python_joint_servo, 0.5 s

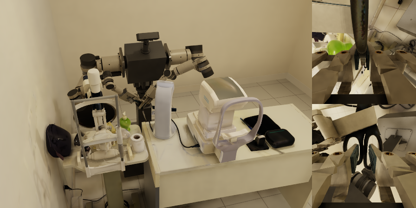R joints -165 -70 19 108 111 -67 -91, 227 -100 141, -32 64 -70, -18 -76 -62, 17. L joints -45 100 23 -108 -61 28 10, 262 -86 112, 11 -66 -75, -40 66 -64, 9. Camera 1888 -385 1265, -80 20 -56, 24 97 0
right.servo_j([-2.878, -1.220, 0.329, 1.892, 1.929, -1.174, -1.592])
right.gripper.move(0.017)
left.servo_j([-0.792, 1.749, 0.395, -1.893, -1.070, 0.497, 0.171])
left.gripper.move(0.009)

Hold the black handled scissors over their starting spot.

right.gripper.move(0.032)
left.servo_j([-0.792, 1.749, 0.395, -1.893, -1.070, 0.497, 0.172])
left.gripper.move(0.000)
